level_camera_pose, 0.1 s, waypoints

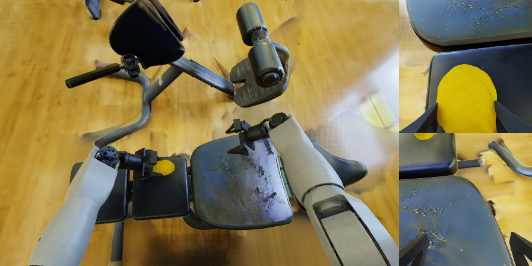R 146 785 359, -76 64 -3, 0 4 100, 84. L -125 814 261, 74 67 6, 3 6 -100, 55. Base. Camera 860, 3 89 45, 100 -4 0
R536696340424564497500504600084 L469704315574567506503506400055 B500500500

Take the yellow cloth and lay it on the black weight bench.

R537696340423564497501505600085 L462699315574567507503507400048 B500500499
